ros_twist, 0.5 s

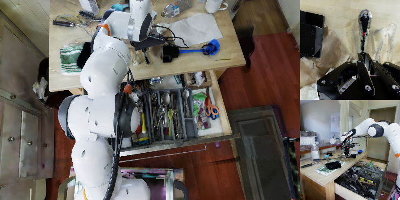R 692 -82 46, -1 -1 -100, -29 96 -1, 13. Camera 123 -124 933, 31 0 -95, 2 -100 0

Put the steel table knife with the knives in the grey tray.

twist: {linear: {x: -0.120, y: -0.077, z: 0.038}, angular: {x: 0.01, y: 0.00, z: -0.07}}
gripper: {position: 0.000}
